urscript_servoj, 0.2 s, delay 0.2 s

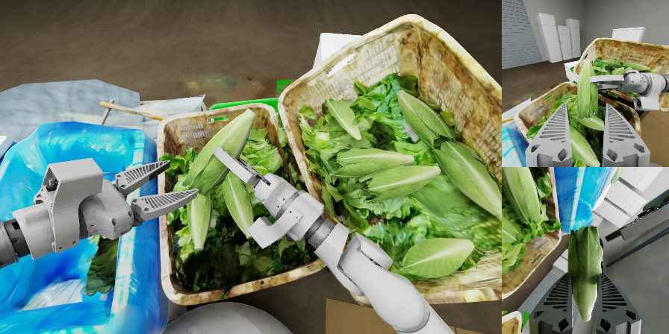R joints -47 -49 -25 -108 -79 11 -11, 604 -45 623, 72 70 -1, -37 39 84, 61. L joints 46 44 0 -138 -52 64 -10, 535 55 635, 62 -63 -47, -71 -70 0, 87. Camera 295 -89 1046, 55 -2 -84, -2 -100 1
servoj([-0.8165, -0.8540, -0.4334, -1.8777, -1.3868, 0.1976, -0.1882]) # right
rq_move(125) # right
servoj([0.7950, 0.7641, 0.0064, -2.4144, -0.9132, 1.1182, -0.1716]) # left
rq_move(70) # left

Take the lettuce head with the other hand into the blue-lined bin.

servoj([-0.8423, -0.8378, -0.4488, -1.9293, -1.4302, 0.1569, -0.1560]) # right
rq_move(131) # right
servoj([0.7808, 0.8079, 0.0319, -2.4049, -0.9803, 1.0859, -0.1180]) # left
